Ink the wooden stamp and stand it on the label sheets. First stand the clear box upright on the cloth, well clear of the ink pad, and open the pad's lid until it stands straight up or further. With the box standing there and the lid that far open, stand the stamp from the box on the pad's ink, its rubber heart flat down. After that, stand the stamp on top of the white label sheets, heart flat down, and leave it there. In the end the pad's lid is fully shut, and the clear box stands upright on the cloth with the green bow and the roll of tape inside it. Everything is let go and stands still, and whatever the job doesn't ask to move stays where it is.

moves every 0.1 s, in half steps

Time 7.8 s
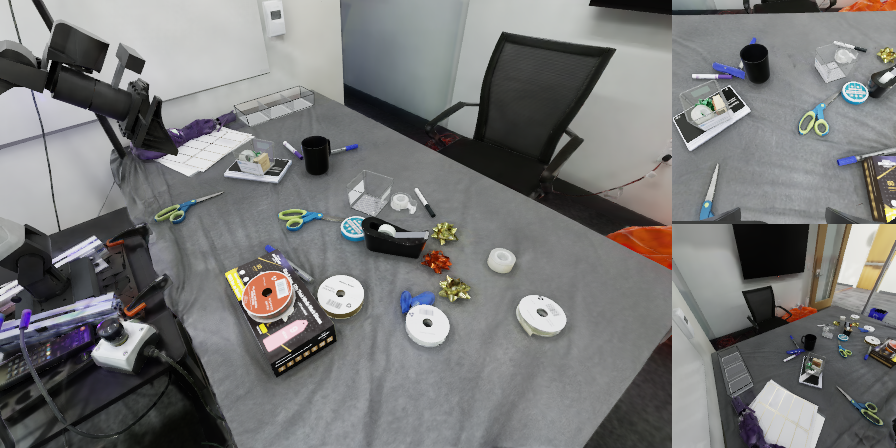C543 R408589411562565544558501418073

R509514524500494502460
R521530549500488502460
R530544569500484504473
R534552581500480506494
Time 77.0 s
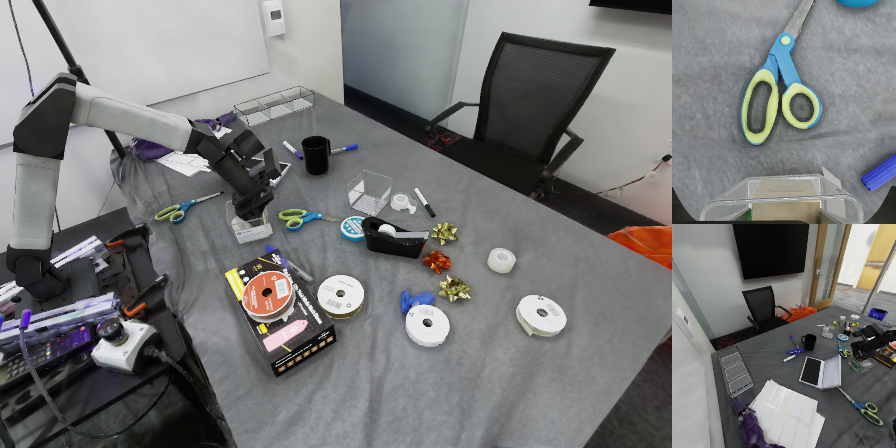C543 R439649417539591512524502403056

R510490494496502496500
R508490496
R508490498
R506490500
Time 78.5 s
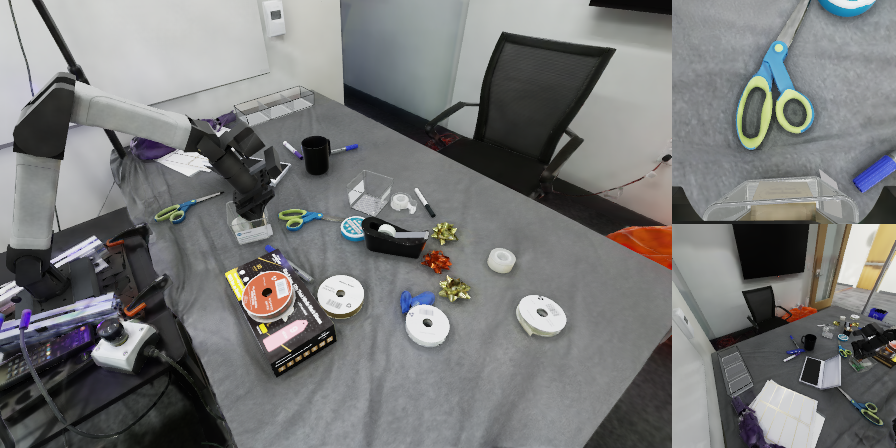C543 R441647416541591509523500403050

R500500500500500500495
R500500500500500500508
hold
hold
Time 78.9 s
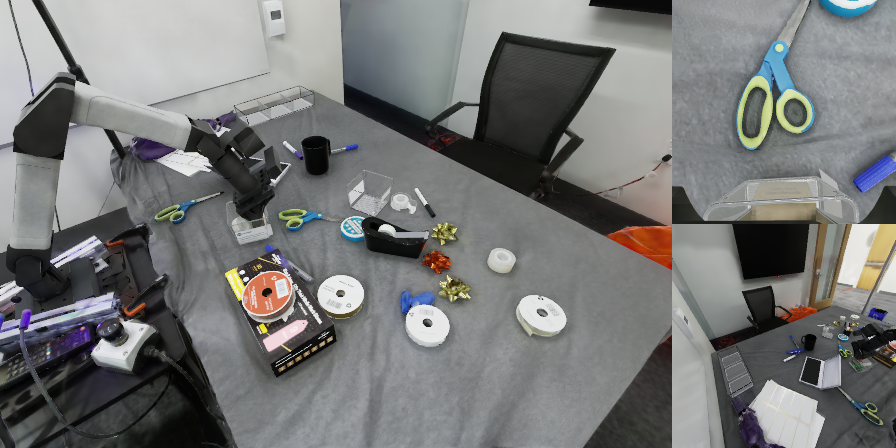C543 R441647416541591509523499403050

hold
R500472500
R500444500
R500406500
R504374502
R504356502
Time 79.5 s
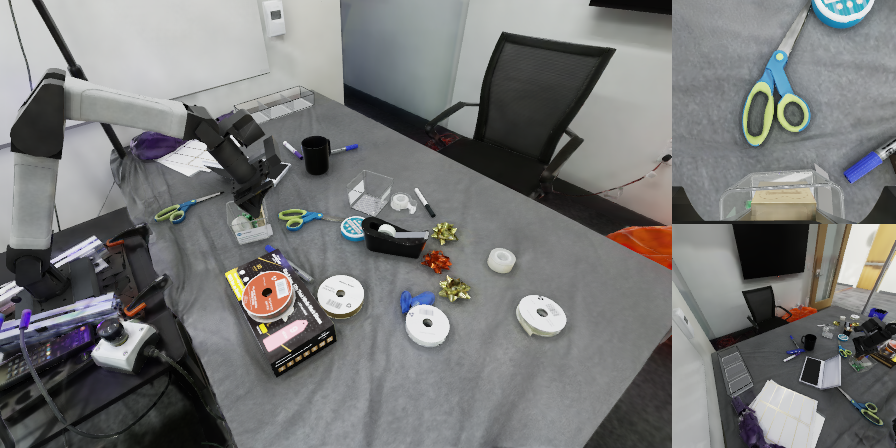C543 R442638417540591509523499403050

R498354498
R492376494
R484398492
R484438520500492500500
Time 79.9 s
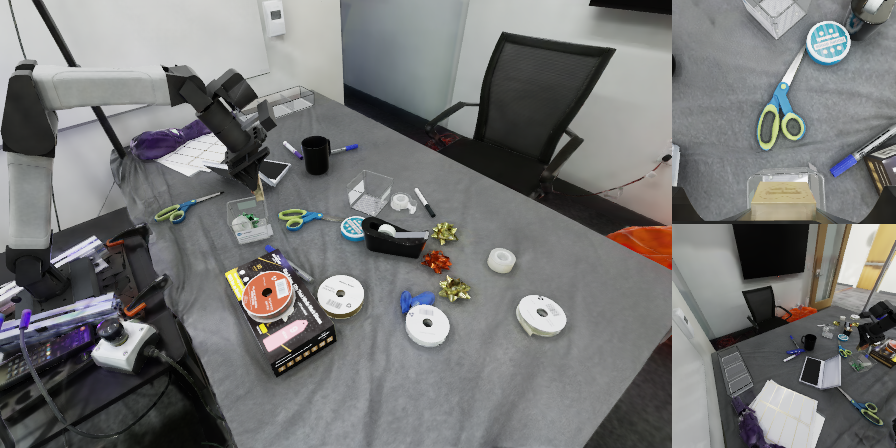C543 R444619418544589511523500403050

R487468550504484494500
R492490576508478490500
R500494596512474486500
R513496604516474480500
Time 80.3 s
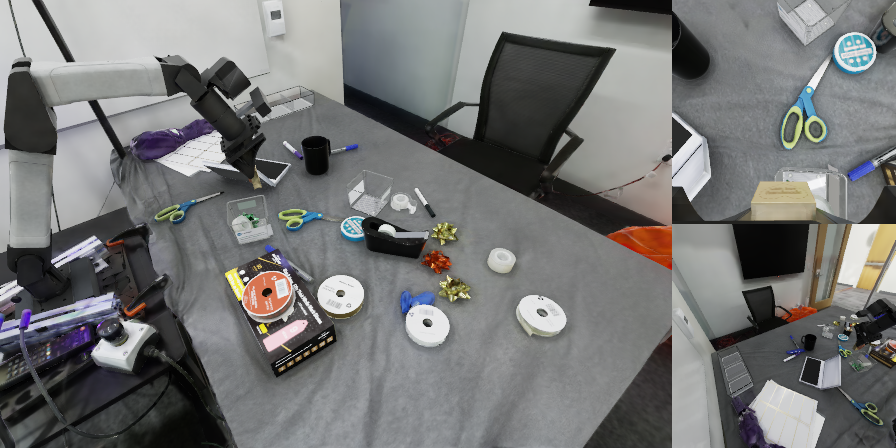C543 R441616427544588518533502406050

R525498605519476478500
R531502607519476478500
R531504609519476478500
R531500611519476476500
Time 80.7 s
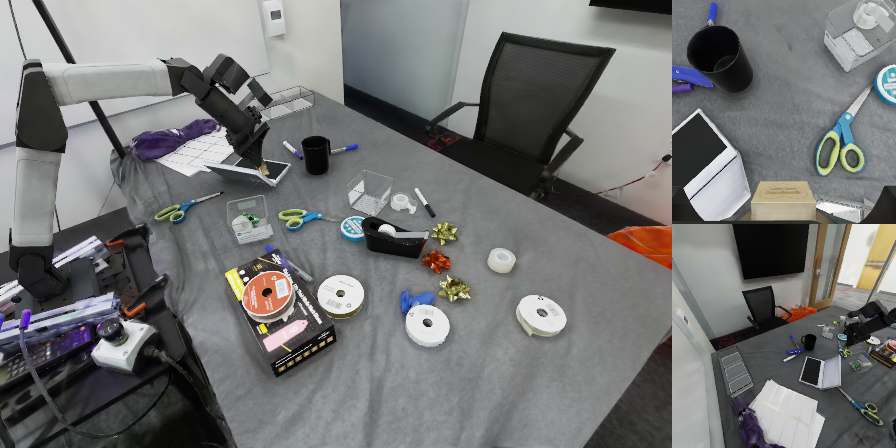C543 R442618441548583529545506411050

R529496613521474476500
R531492615521474474500
R531492613521474474500
R529492613521474474500
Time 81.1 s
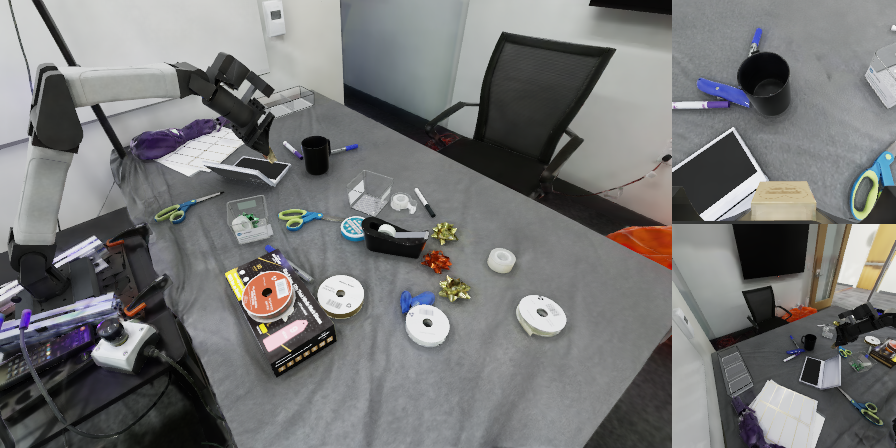C543 R444618456551575542557508418050

R527494613521474476500
R525492613521474476500
R519494613521474476500
R511498612521472474500
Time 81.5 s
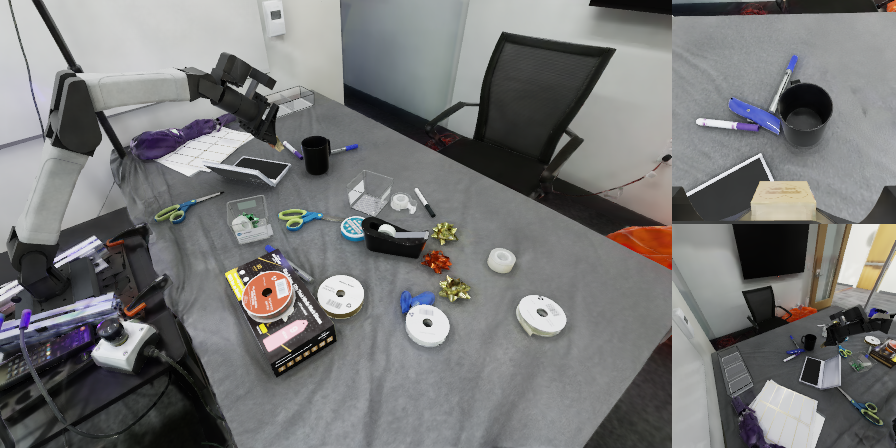C543 R446619471551567554567508427050

R506500598519474476500
R492506596521472476500
R482510594523472475500
R482512580523476477500
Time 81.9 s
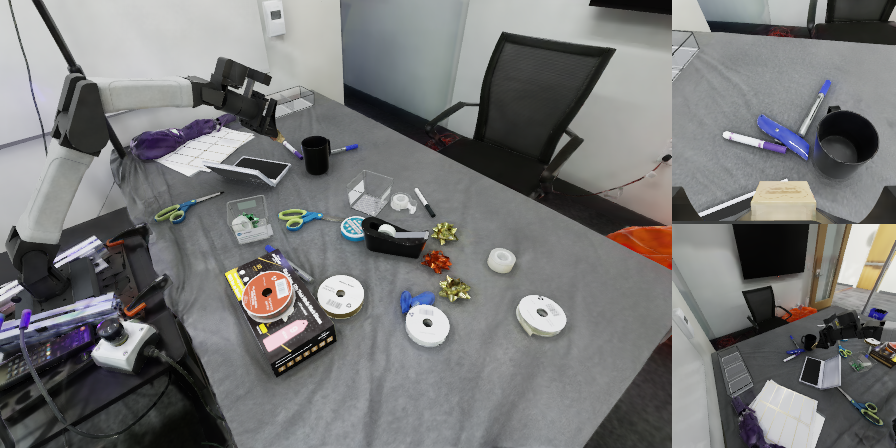C543 R444620482549559564576507435050

R466524571521474478500
R456524569523472477500
R456516563523474475500
R454508563525474475500
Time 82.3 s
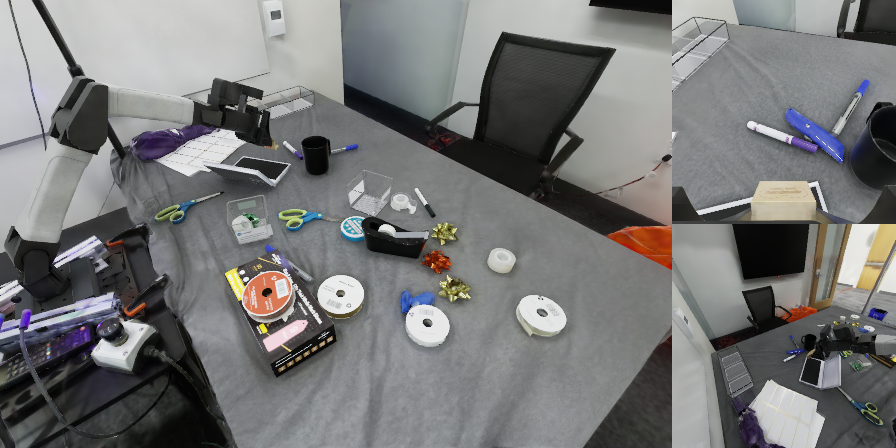C543 R435632490542553574585505447050

R460490565527476473500
R477474553527482475500
R489486538520488480500
R499502526516494486500
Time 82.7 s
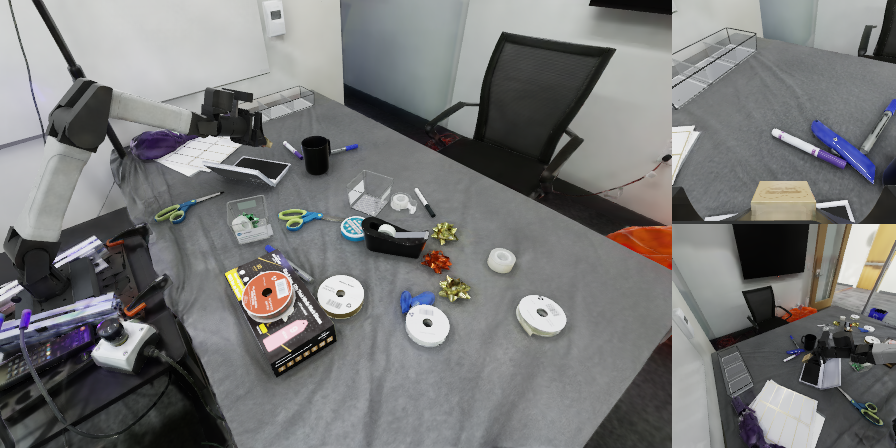C543 R430633496539543581590502456050

R502514518512496490500
R500522514508498492500
R498534510504498496500
R498540508
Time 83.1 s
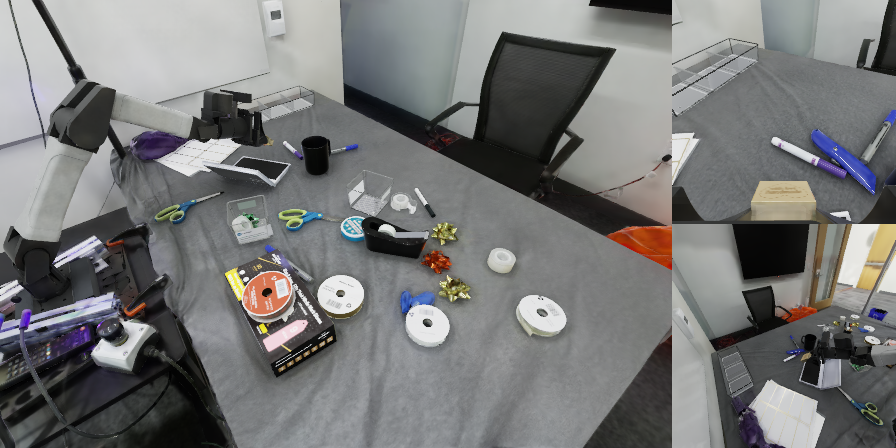C543 R431633497540539583590500456050

R496542508
R496540506
R496540506
R496538506
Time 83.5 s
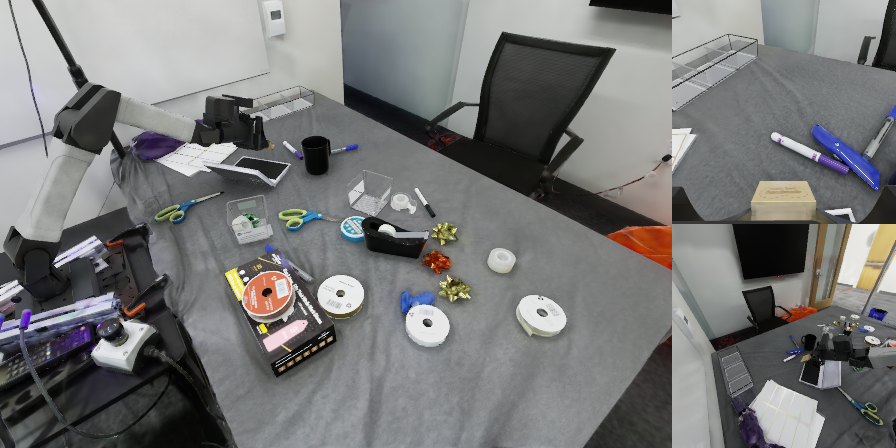C543 R431637497540539583590500456050

R496536506
R494532506
R494526506
R494522506
